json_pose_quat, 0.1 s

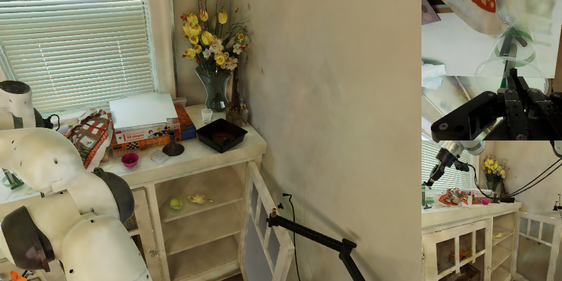R 853 168 127, 39 35 -85, -86 46 -20, 9. Camera -123 -2 718, 67 -46 -58, -57 -82 0
{"arm": {"position": [0.853, 0.168, 0.127], "rotation": [0.267, -0.518, 0.812, 0.046], "gripper": 0.009}}

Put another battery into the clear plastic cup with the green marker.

{"arm": {"position": [0.851, 0.168, 0.115], "rotation": [0.271, -0.525, 0.805, 0.049], "gripper": 0.000}}
